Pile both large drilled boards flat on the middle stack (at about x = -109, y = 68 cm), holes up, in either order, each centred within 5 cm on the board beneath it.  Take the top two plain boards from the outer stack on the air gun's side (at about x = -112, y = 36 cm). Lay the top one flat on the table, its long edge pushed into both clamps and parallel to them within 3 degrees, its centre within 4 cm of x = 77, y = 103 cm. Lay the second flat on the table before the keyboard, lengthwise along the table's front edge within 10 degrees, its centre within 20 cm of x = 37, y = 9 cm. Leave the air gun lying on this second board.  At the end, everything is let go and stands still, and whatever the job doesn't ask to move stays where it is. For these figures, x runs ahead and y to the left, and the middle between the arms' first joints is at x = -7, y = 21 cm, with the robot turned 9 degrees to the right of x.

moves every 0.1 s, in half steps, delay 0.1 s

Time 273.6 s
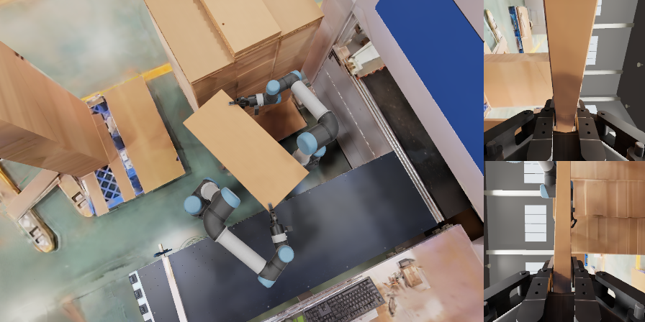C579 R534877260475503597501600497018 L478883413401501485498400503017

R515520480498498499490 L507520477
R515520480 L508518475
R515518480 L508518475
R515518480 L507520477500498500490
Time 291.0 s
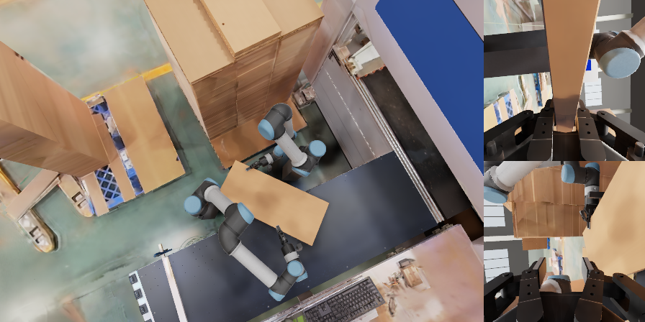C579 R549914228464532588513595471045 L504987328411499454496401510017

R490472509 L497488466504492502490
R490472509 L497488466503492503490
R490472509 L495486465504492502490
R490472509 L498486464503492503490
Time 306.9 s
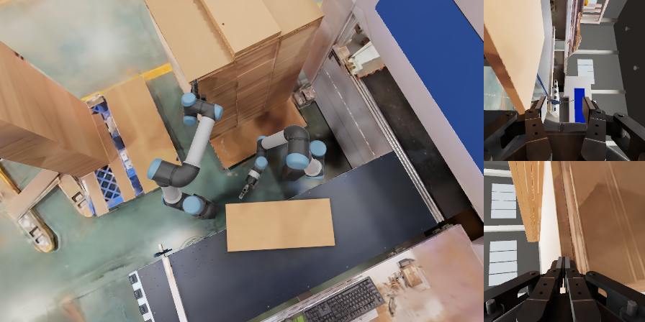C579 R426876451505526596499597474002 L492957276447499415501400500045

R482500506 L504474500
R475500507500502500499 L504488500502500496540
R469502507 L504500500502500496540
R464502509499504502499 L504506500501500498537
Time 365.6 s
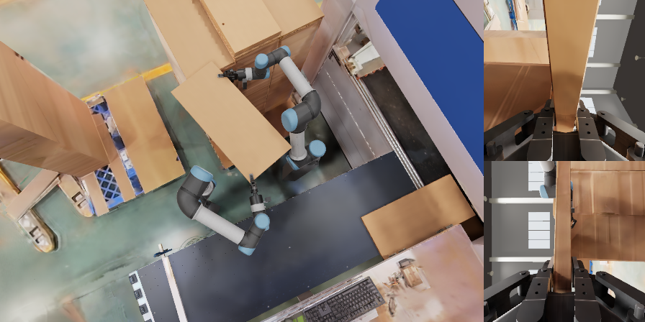C579 R509878302481500598500600500018 L461878458400500491500400500017

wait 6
R502496496 L503494497
R503490493 L505490493
R509486484 L509486484
R514488478 L509484478
R516488472 L512482472
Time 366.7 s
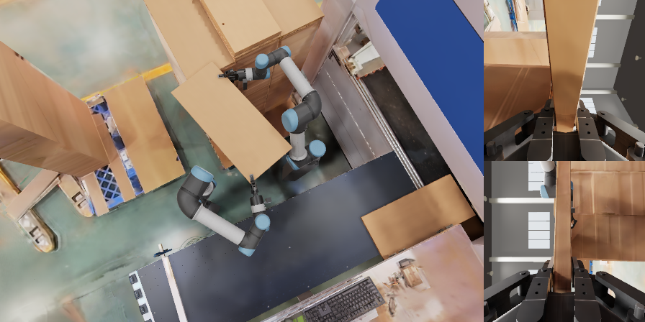C579 R510876301481500598500600500018 L462877457400500490500400501017

R513492479 L509484480
R513494479 L509488480
R516498476 L510490476
R519496469 L513490469
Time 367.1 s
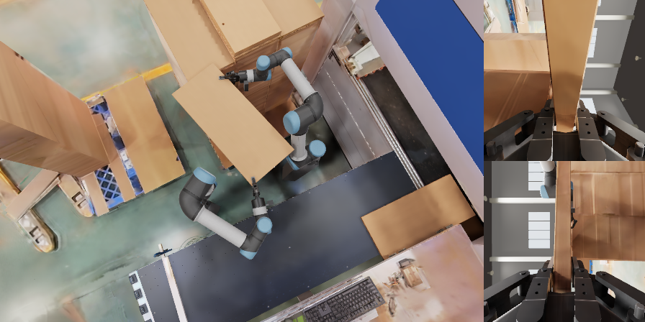C579 R512874297480500598500600500018 L463876453400500490500400501017

R519496469500498500490 L511490468
R519496471 L511490468
R519498471 L511490470
R519498469 L511490468502498501490
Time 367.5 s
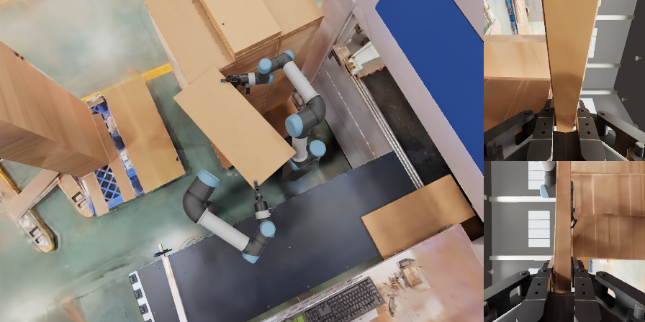C579 R515874293479500598500600500018 L465875448400500490500400501017

R515498476 L509490473
R515500474 L509494473
R515502474 L509496473
R519502469500498500490 L511498468
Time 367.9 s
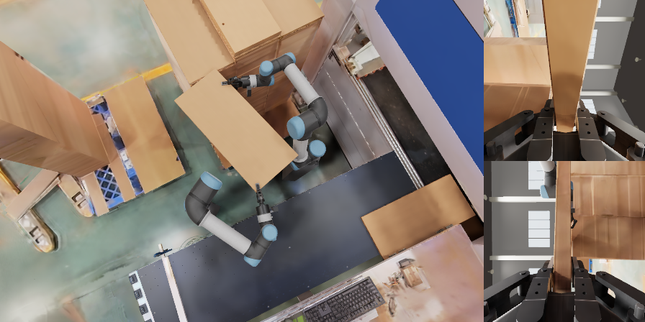C579 R517873288479500598500600500018 L467875443401500490500400501017

R519502471 L511498468
R519502469 L511498468502498501490
R519502469 L511498468
R519502469 L511498468
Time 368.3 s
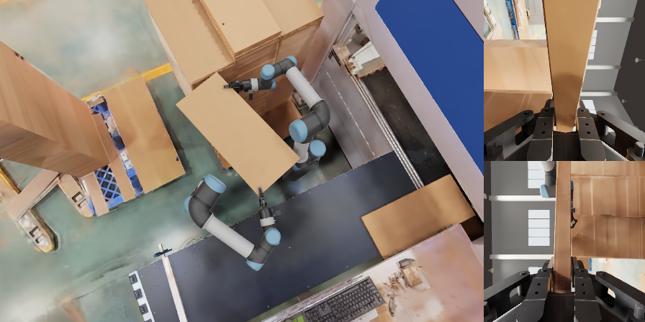C579 R521874282478500598500600500018 L470876437401500489499400501017

R515502476 L509498473
R515504476500498500490 L508500475
R517506475 L509502473500498500490
R519508471 L509504467
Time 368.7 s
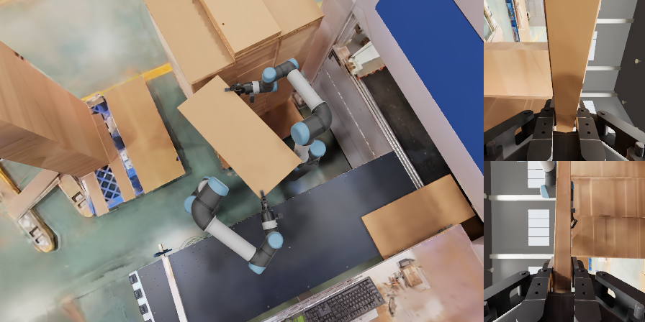C579 R523874278478501598500600499018 L471877433401501488499400501017

R519508471 L509506469
R519508471498500499490 L509506469
R519508471 L511506468
R519508471 L511506468
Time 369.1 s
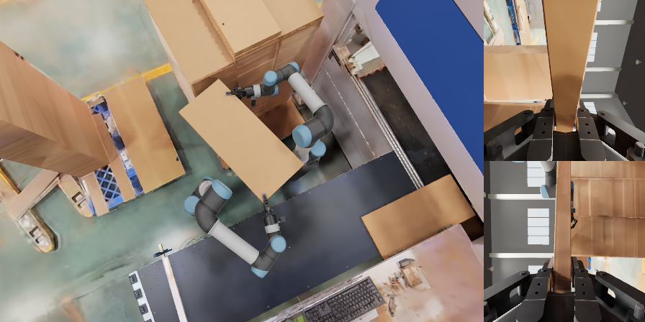C579 R527875273477501597500600499018 L473879427401501488499400502018

R516508476 L509504473502498501490
R516508478500498500490 L506506474
R514510478 L506508474
R515512474 L508512471500498500490
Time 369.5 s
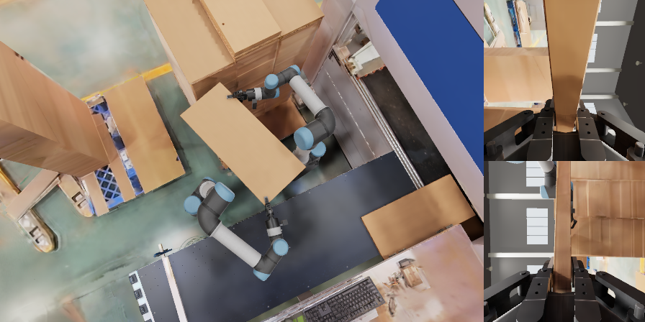C579 R529877269477502597501600498018 L475881423401501487499400502017

R515514474498498499490 L508512471
R518514473 L508512471
R518514473 L508514471
R517512475 L508512471500498500490
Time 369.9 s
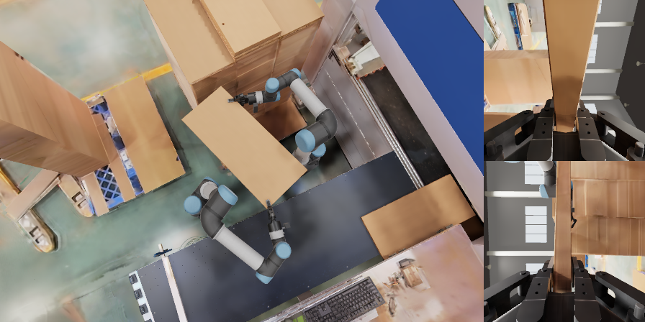C579 R532879265476503597501600498018 L477884418401501486498400503017

R513510479 L506510476
R513512479 L505512478
R513516479498498499490 L506516476
R516518478 L506520474499498502490
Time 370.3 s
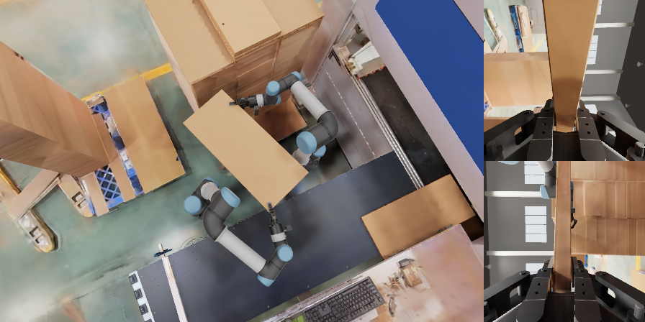C579 R534881261475503597501600497018 L478887414401501486498400503018

R516518478 L506520474
R515518480 L504520476
R516520478 L505518474500498500490
R515518480498498499490 L506518476
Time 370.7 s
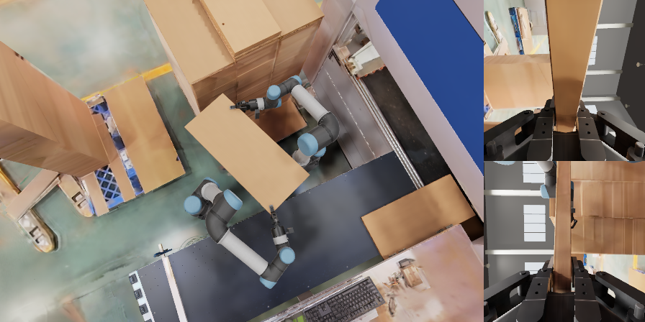C579 R537883258475504597502600497018 L479891410401501485498400504017

R512516481 L505516478
R511516483 L504518480
R511518485 L503520482500498500490
R511520483498498499490 L504522480
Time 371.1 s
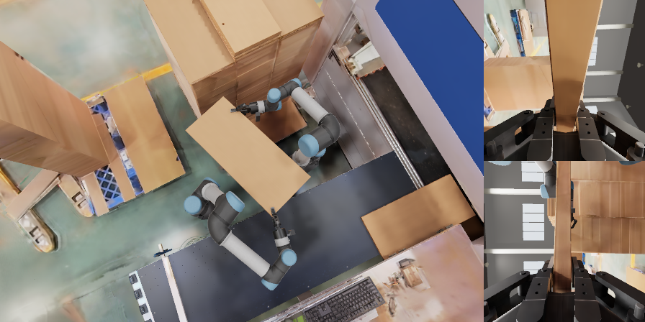C579 R539886255474504596502600496018 L480895407401501484498400505018

R511522483 L504524480
R511522483 L502526479500498500490
R513522484 L504526480
R511520483498498499490 L502524479498496499490
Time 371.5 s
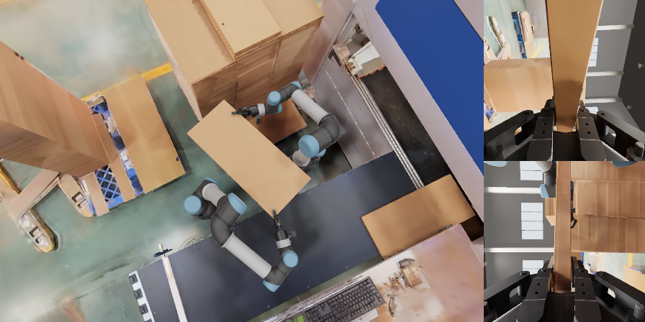C579 R541889252473505596502600495018 L481899404401501484498400505017

R510518487 L503520482
R509518489 L501520483
R509520489 L502524484
R510522487498500499490 L501528481
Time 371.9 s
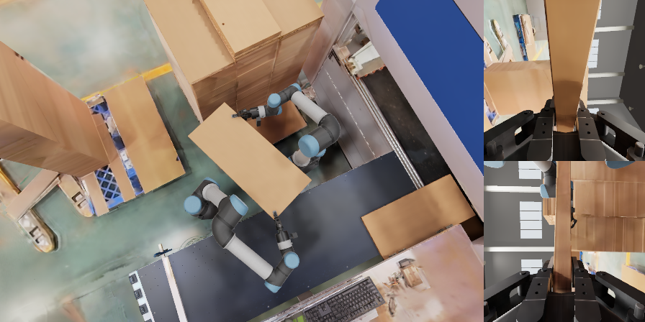C579 R543893250472506596503600495018 L482904401402502482497400506017

R510522487 L503530482498498499490
R510522487497498501490 L501530481
R510522487 L503530482
R510522487498498499490 L501530481498498499490
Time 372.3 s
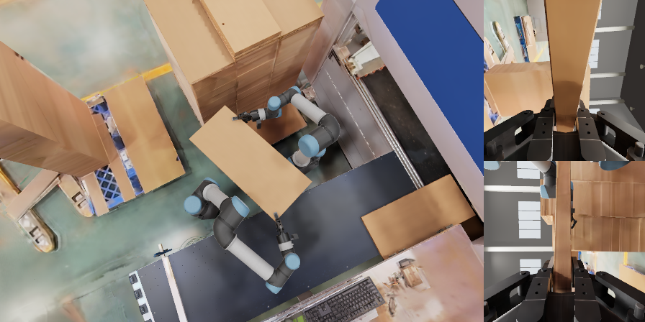C579 R544896248472507596503600493018 L482909398402502482497400507017

R508518490 L502526486
R508518490 L500526485
R508520490498498499490 L502528486
R511522489 L502532484498496499490
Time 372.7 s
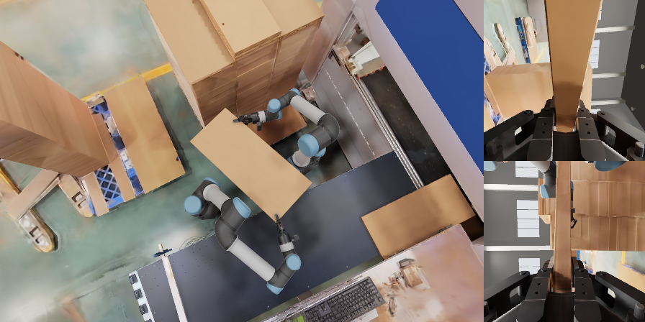C579 R546900246471508595504600493018 L483914396402502482496400508017

R510522491 L502532484
R510522491497500501490 L502532486
R508522490 L502532486
R508522490498498499490 L501532483498498499490
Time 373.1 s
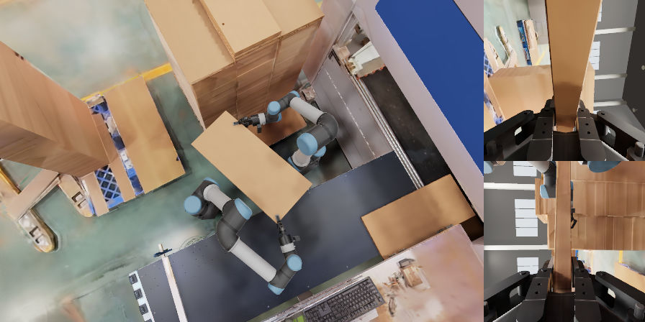C579 R547903244471509595504600491018 L483919394402502480496400509017

R508518492 L501524487
R508520492 L501526487
R508520492498500499490 L501528487498498499490
R509524493 L502532486
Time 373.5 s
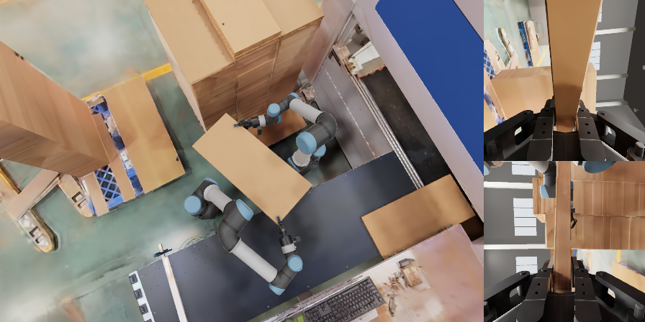C579 R549907243470510595504599491018 L484924392402503480495401509018

R509522493497498501490 L502532486
R510524491 L502532486497498501490
R509522493498498499490 L502534486
R509522493 L502532486
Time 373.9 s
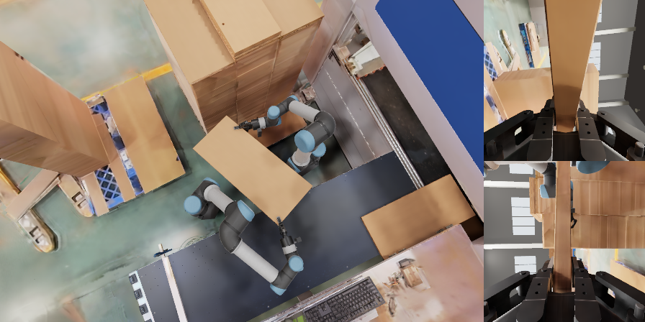C579 R550910242469511594504599490018 L484930390402502479495401511017

R507518494 L503526488
R507520494498498499490 L503526488498498499490
R507520494 L503528488
R509522493496498500490 L501532487
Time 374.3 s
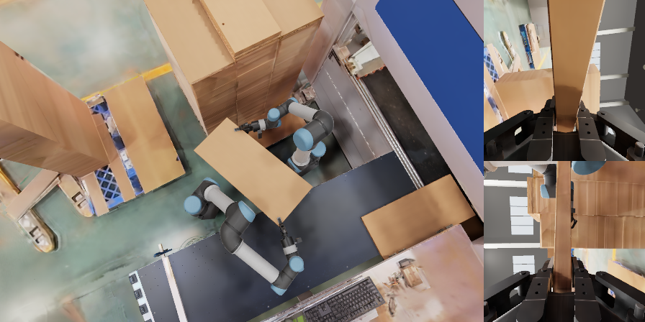C579 R551913241469512594505599489018 L485934388402502479495401511017

R509522493 L501532487498498499490
R509524495 L503532488
R509524495 L503534488
R509524495498498499490 L503534488498498499490
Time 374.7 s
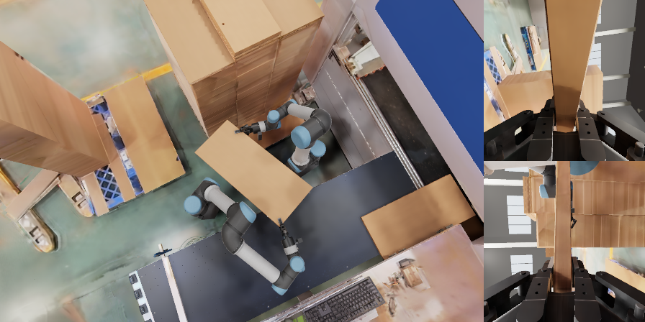C579 R553917239468514594505599487018 L485939386402502478495401513017

R509518495 L502528490
R509518495 L502526490
R509520495 L505528489
R509524495498500499490 L505532489498498499490
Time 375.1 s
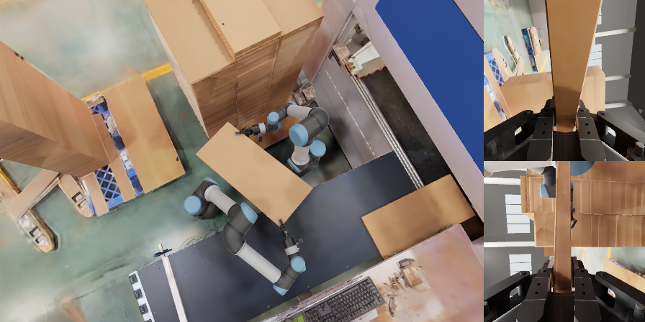C579 R554921238468515593506599487018 L486945385403503477494401514017

R509522495 L505532489
R509522495496498498490 L503532488
R509522495 L505534489498498499490
R508524497 L503534488
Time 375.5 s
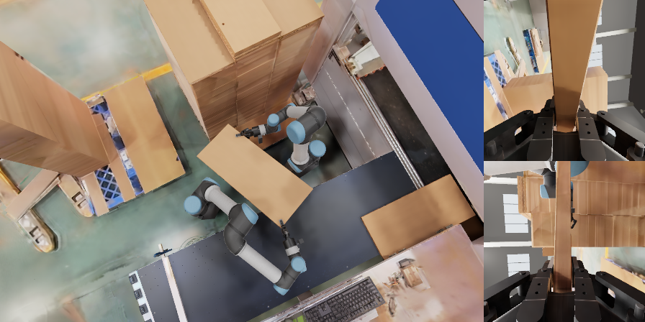C579 R556924237467516593507599485018 L487951383403503477494401515017

R508518497 L504528491
R508518497 L504526491498500499490
R510520498498500499490 L504528491
R510522498 L505532489
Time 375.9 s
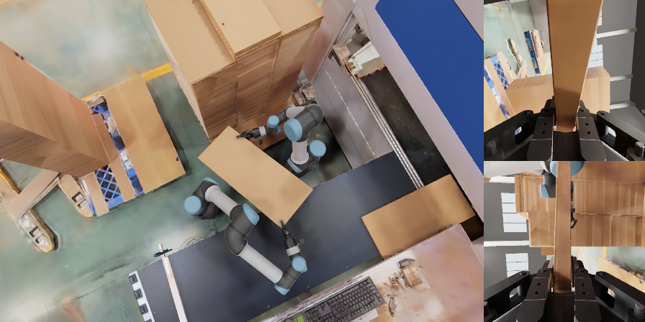C579 R557928236467517593507599485018 L487956382403503476493401516017

R510522498496498498490 L505534489498498499490
R510522496 L506532490
R510522496 L505534489
R510522496 L506532490498498499490
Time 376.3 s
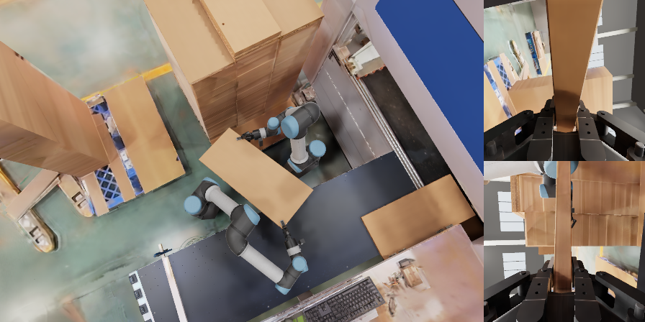C579 R558931236466519592508598483018 L488962380403503476492402517017

R508518497 L504528491
R510518498497500501490 L506526492
R510518498 L506528490498500499490
R512522496496498498490 L508532490
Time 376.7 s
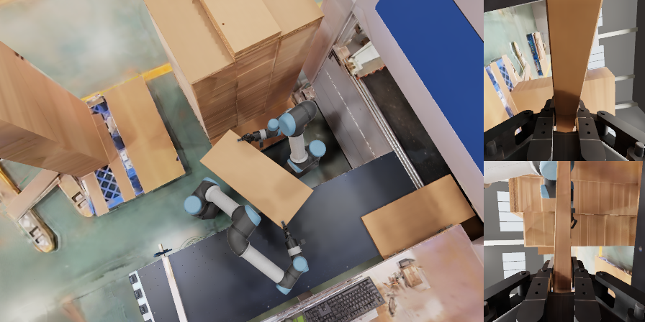C579 R560934235466519592508598482018 L489966379403503475492402518018

R512522496 L508532490496498498490
R512522498 L508534490
R510520498498500499490 L506532490
R510520498 L506532490498500499490
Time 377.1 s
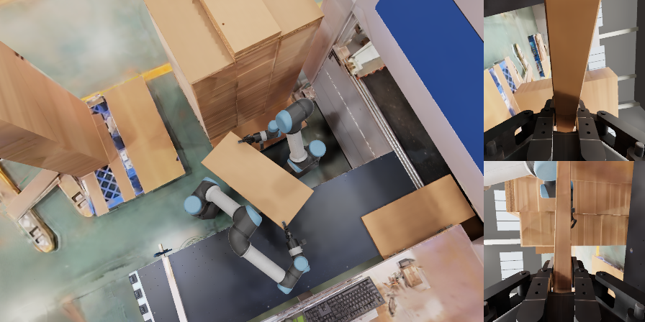C579 R562938234466521592509598481018 L490972377403504474491402519017

R510518498 L506526490
R512518498497500501490 L508526490
R512518498 L508528490498498499490
R513520499496498498490 L511532489
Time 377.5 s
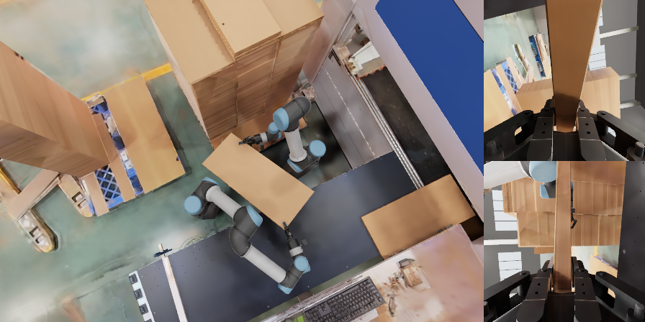C579 R563941233466522591509598480018 L491977376403504474491402520017

R513520499 L511534489496498498490
R514520497 L511532489
R512520496 L511532489
R512520496498500499490 L511532489498500499490
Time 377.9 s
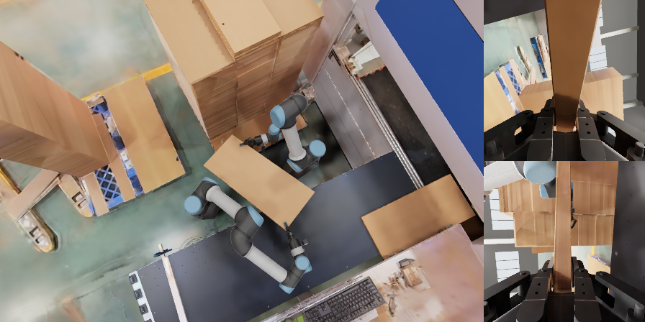C579 R565944233465523591510597479018 L493982374404504473490403521018

R509516499 L508526492
R511516500496500500490 L508526492498500499490
R513518499 L510528491498498499490
R514520497 L513532490
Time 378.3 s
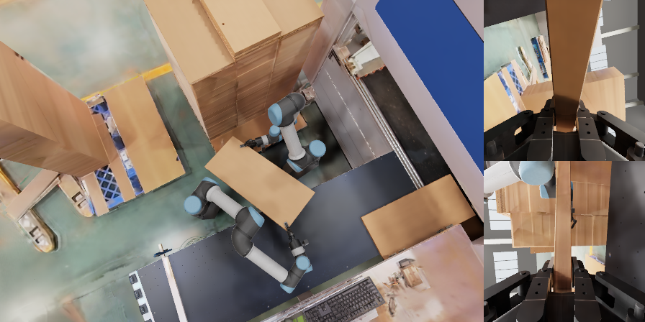C579 R567947232465525590510597477018 L494987373404504473490403522018

R514520497498498499490 L513532490496498500490
R513520499 L512532492
R513520499 L513532490
R512520498498500499490 L513532490498500499490
